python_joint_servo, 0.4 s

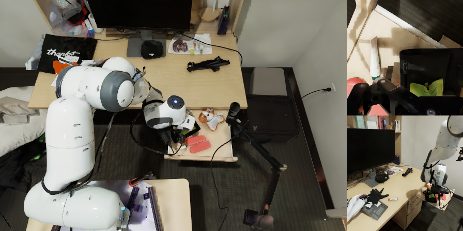R joints -10 46 -19 -126 56 164 -13, 382 -300 -41, -2 -1 -100, 89 45 -2, 88. Camera -67 -272 1080, 45 -2 -89, -4 -100 0
arm.servo_j([-0.171, 0.810, -0.333, -2.202, 0.970, 2.867, -0.230])
arm.gripper.move(0.088)

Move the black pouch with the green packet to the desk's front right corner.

arm.servo_j([-0.219, 0.849, -0.288, -2.167, 1.000, 2.888, -0.280])
